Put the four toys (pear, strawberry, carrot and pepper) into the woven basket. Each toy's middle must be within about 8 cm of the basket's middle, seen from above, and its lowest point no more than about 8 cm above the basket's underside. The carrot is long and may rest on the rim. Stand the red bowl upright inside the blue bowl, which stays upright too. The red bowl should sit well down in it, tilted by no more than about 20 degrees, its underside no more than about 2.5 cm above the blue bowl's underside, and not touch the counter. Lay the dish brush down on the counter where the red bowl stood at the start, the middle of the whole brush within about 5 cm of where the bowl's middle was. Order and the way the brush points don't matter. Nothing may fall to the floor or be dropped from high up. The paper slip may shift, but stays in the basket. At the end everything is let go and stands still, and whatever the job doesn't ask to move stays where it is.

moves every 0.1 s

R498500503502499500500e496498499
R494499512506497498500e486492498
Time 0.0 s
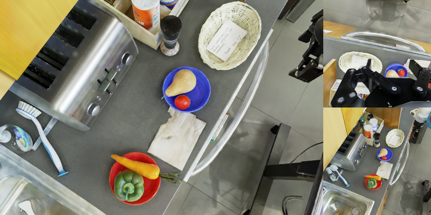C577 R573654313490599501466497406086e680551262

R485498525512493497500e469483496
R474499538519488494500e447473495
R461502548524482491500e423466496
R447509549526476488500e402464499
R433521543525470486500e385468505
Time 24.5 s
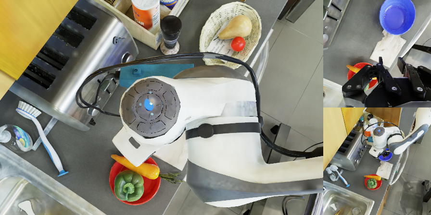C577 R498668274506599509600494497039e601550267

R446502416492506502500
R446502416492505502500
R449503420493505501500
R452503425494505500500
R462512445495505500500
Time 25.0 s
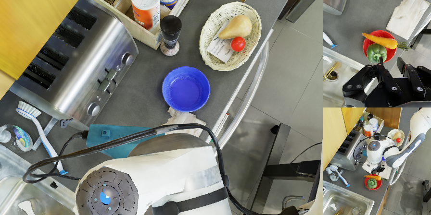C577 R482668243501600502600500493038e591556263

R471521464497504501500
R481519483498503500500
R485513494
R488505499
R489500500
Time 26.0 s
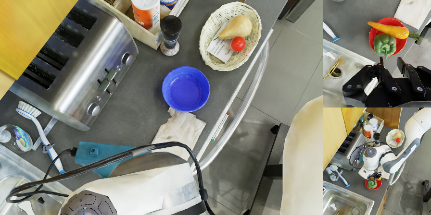C577 R476673237499600500599501489038e584561263

hold
R503499499
R504498499
R504498500
R503498500
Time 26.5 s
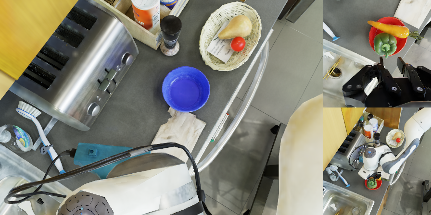C577 R476674236500600500599500490038e583562263

R502499501
R502499502
R501499502
R501499501
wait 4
R499511500500503500500
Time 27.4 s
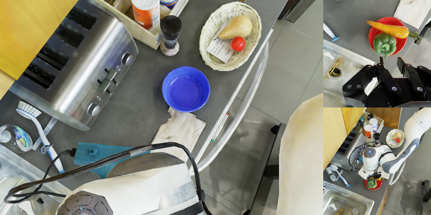C577 R476674236500600500599500489038e583562263

R497522500500506500500
R497533500500506500500
R497542499500504500500
R495541499
R493537498
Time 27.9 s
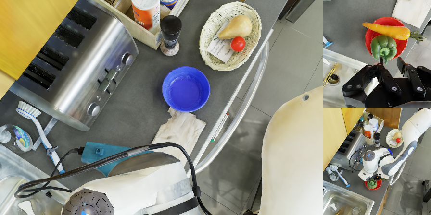C577 R477683237503600500599497484038e580565264

R494527497
R495518497500500503500
R495511498500500503500
R495508498500500503500
R495507499500500503500
R495508499500500503500
R495508499500500503500
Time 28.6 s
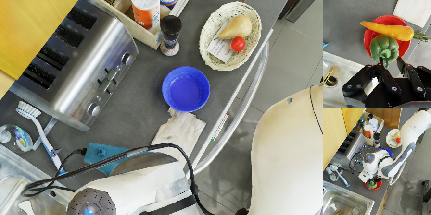C577 R477687236503600500599497484038e578568264

R495508499500500503500
R496506498500500502462
R498504498500500502462
R498501499500500501465
R499500500500500500474
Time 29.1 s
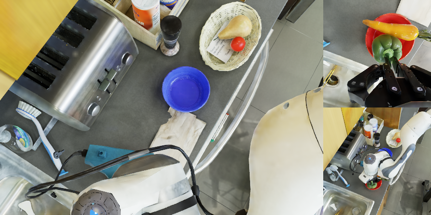C577 R476689236500600500599500485012e578568263

R500499501500500500484
R500499501500501500492
R501499501500500500495
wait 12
R501486501
R501473501
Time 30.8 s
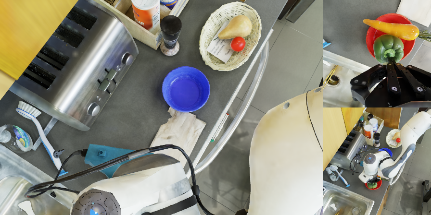C577 R476689236500600500599500484004e578568263

R503451503
R507433504
R517423516499501498497
R526420526
R540436544498501498497
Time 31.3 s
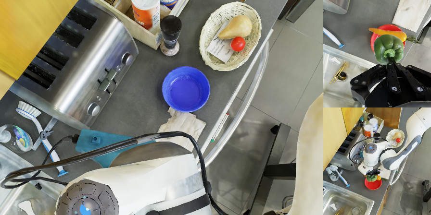C577 R477666243498600502598502483004e588558264

R550454557498500498497
R558475565498500497497
R562489567498500497497
R561495566497500498497
R558497566
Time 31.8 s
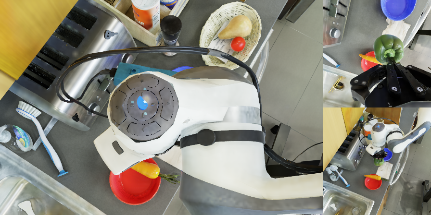C577 R496658271501600502598499481004e606547265

R555496566498500502497
R553495566498500503497
R551494565498500503497
R550494564498500503497
R548494565498500503497
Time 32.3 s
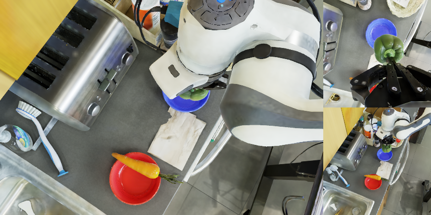C577 R517658300502600502598499479004e618543264

R546495565498500503497
R544497565497500503497
R543499565497500503497
R538510560497500504497
R533522555498500504497
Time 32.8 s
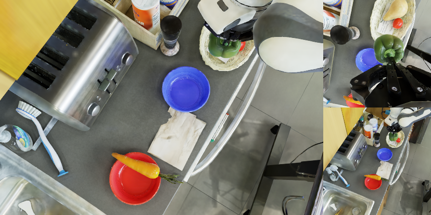C577 R537659328502600502597499477004e624542265

R523538540498499503497
R513551529498499503497
R500555517498499502497
R493555511498498502497
R489543507
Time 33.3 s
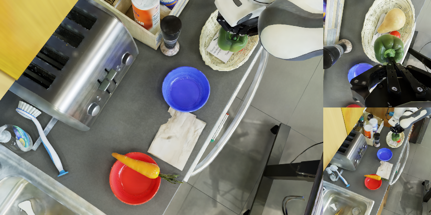C577 R544675337500600501597500476004e620544273

R489532506
R490522506
R492518505
R493515505
R493513505
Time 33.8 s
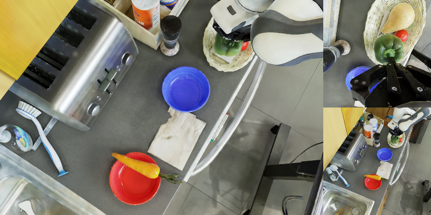C577 R543683337499600500597501476004e616546277

R494510505
R495508504
R495507504
R494506504
R494506504500499500523
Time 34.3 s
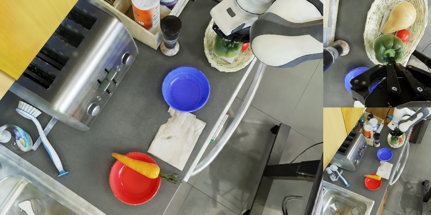C577 R543684337499600500597501477004e616546278

R494506504500499500523
R494506504500499500521
R493505504500499500512
R493505504
R493504504
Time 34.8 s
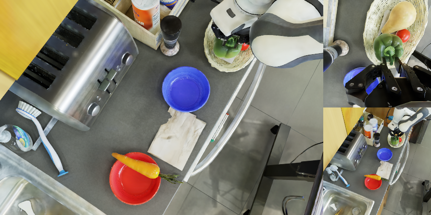C577 R544685337499600500597501477027e615546278

R493504504
R493502504
R494501504
R496500502
R498500501
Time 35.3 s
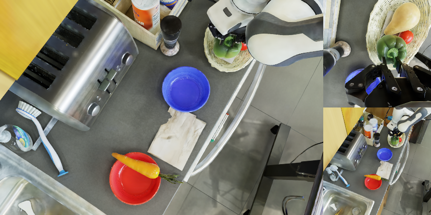C577 R542686338499600500597501477027e614547279

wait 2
R501499499
R501499499
R501499499
R502499499
R502499499
R502499499
R501499499
R500486496500505500500
R499474494500510500500
R489467477500520500500
R480463461499528500500
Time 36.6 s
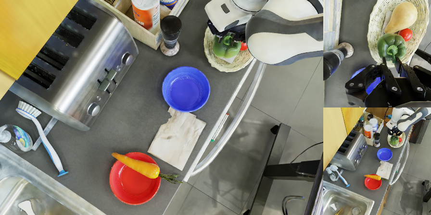C577 R540681337499600501595501468027e615546277

R469472440499535500506
R461482426499538500506
R459491419498540499508
R460496418498541499500
R461498421499542499507
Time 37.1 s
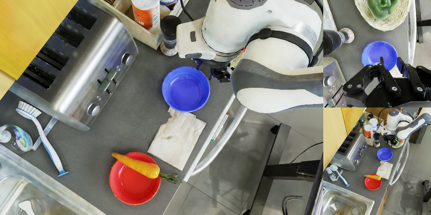C577 R525676313499600500575501433036e614545270

R460498424499542499500
R458499426500542498507
R456500427500542498500
R454502428499542498507
R452503428499542498500
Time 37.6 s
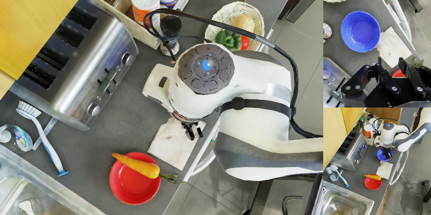C577 R510675283498600501533502405045e609546265

R452504428499542498506
R451504428500541498500
R455513435500540497505
R459522443500538497500
R471532463499531497500
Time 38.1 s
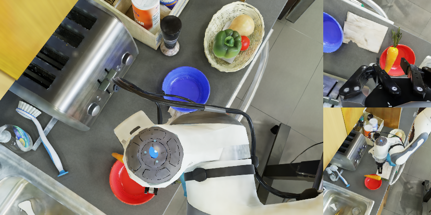C577 R493677254499600501481501402053e597552262

R480538481500524498500
R488530495500516498500
R491518501500510500500
R492507501500506501500
R493501500500504501500
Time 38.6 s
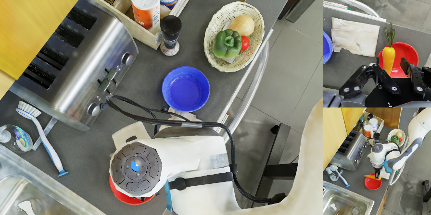C577 R491685251502600501467501406053e589557262

R494500498500503501500
R495500498500503501500
R496502498
R497502498
R498502498
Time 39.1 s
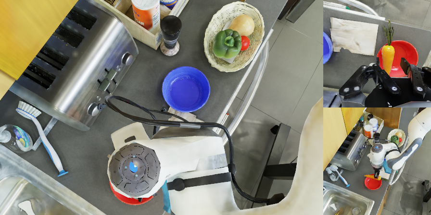C577 R490685251501600501464501407053e589557262

R499502499
hold
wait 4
R499510499
R498522497500501500500
R498533498
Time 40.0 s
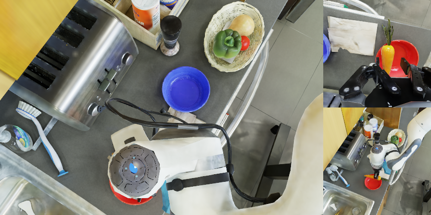C577 R489688250501600501464501407053e587558262

R499539498
R499536500
R499529501
R499519502
R500511503
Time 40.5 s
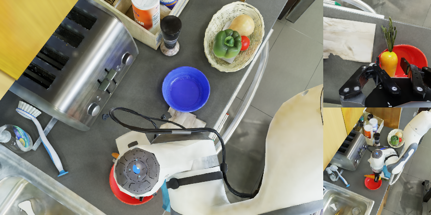C577 R490700249501600500463500407053e582563263

R500505503
R500501503
R500500503
R500500503
R500500503
R500501503
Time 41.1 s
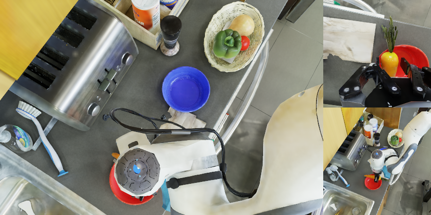C577 R490701250501600500463500407053e581564263

R500500502501501500460
R500499501501501500460
R500498501501500500460
R501499500500500500460
R502499500500500500466
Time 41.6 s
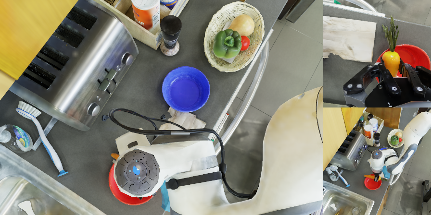C577 R489700250501600501463501407035e581564262

R502499500500500500466
R502499500500500500466
R502499500
R502499500
R502499500
R502499500
R502499500
R502499500
R502499500
R502499500
R502499500
R502499500
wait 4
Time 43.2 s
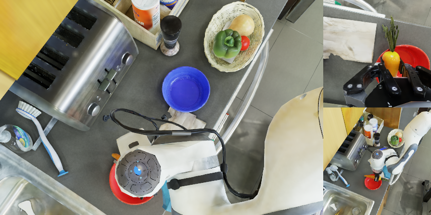C577 R490700250501600501463501407035e582563262

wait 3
R499487500
R500473500
R503452505501501499490
R510435508502501498490
R526431524503502497490
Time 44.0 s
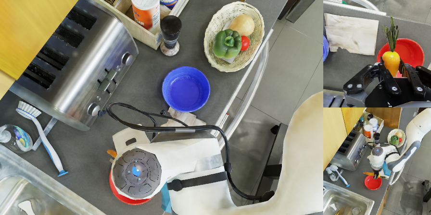C577 R488688252499600504462503407035e588558261

R540434537503502497490
R555455553503502497490
R565475563503502497490
R570490569503501497490
R569497570504501497490
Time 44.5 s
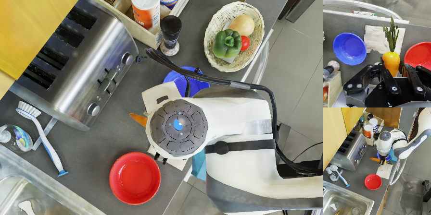C577 R506674275501599511458510410035e606547262

R565499570504500499490
R563499570505499500490
R561498571506499500490
R561497571506499501490
R560496571506499501490
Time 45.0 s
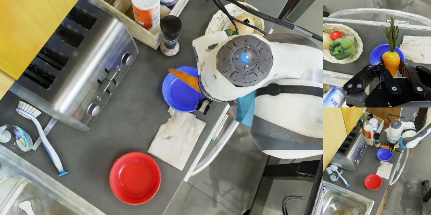C577 R527675300503598517454517413035e618543263

R559496571506499501490
R558496571506499500490
R557497571506499500490
R556498572506499500490
R556500572506499500490
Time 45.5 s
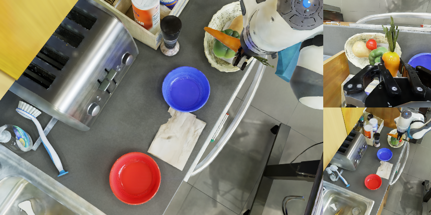C577 R552674330503597526451524416035e628541265

R548515564506498500490
R541530556506498500490
R525542538504498500490
R511551525
R500546515
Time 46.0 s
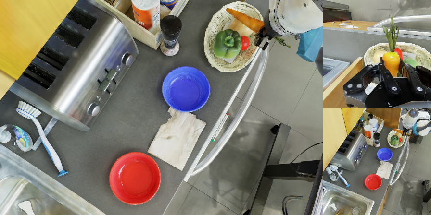C577 R566684345502595532451528417035e626542272

R494538511
R492527513
R492520515
R493516515
R494513514
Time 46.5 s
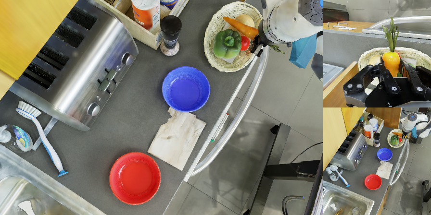C577 R566692345502595531451528417035e620545277

R495511513
R496510512
R496509511
R496508511
R495507511501500499514
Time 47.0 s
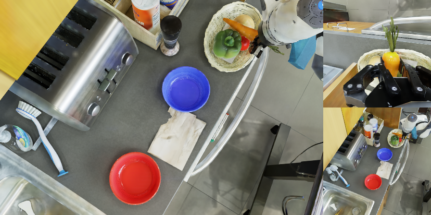C577 R566694345502595531451528417035e619546279

R495507512501500499512
R494506512501499499512
R494506512502499499506
R495506510
R496505507
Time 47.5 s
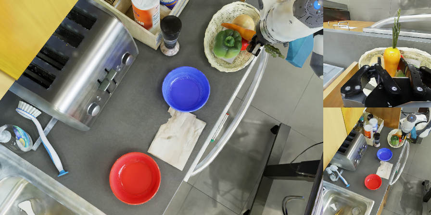C577 R565695347502595532452529417046e617547280

R497503503
R499501501
hold
R501498499
R501498499
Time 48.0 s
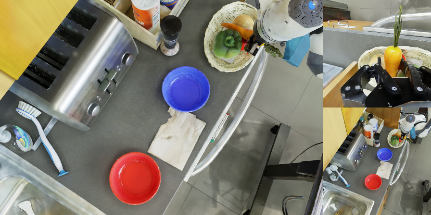C577 R565696348503595532452530417046e616547281

R501498499
R501498499
R501498499
R501498499
R501498499
R501498498
R500486493498500500500
R498474487497500501500
R489466467494500501500
R483462448491500501500
R474472428489499500495
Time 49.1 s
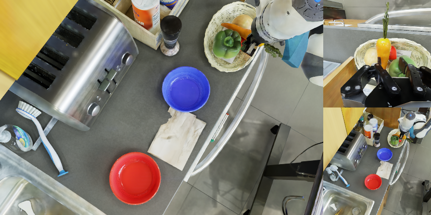C577 R558688341499596528449524417046e620544275

R467482416487499500495
R463492411486499500495
R460498412486499500500
R457500417486499500500
R453501421486499500500
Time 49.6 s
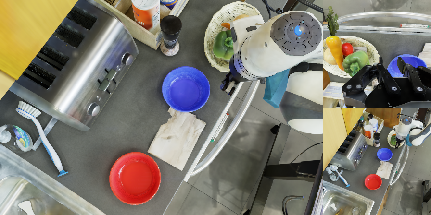C577 R541684310494599514449509415039e621542266

R447500426486499500495
R441502430486499500495
R434505433485499500494
R430508435485499500500
R426510436485499499500
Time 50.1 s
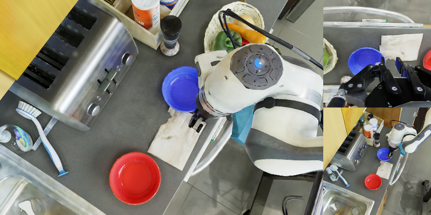C577 R519682284489599500449494414032e613544264

R423511437485499499500
R425512440485499499500
R428513442485500499500
R445521454486501498500
R460529464487501498500
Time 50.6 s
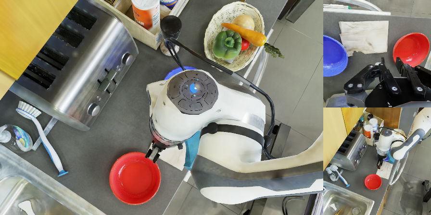C577 R495684266486598488450482415032e598551265

R477526477489501498500
R487519486492500498500
R491510490494499499500
R493504492495499499500
R495502492495499500500
